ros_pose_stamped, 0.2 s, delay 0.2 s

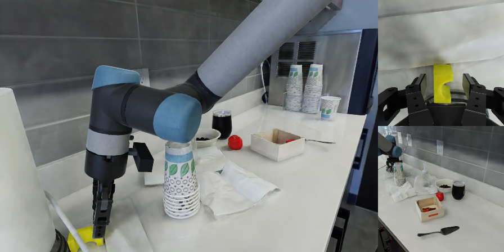R 493 449 53, 7 24 -97, -95 30 0, 50. Camera 80 529 368, 75 -58 -31, -62 -78 -4
pose: {position: {x: 0.4929, y: 0.4494, z: 0.0526}, orientation: {x: -0.586, y: 0.800, z: 0.077, w: 0.102}}
gripper: {position: 0.0500}

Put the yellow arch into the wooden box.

pose: {position: {x: 0.4959, y: 0.4536, z: 0.0354}, orientation: {x: -0.584, y: 0.801, z: 0.077, w: 0.107}}
gripper: {position: 0.0496}
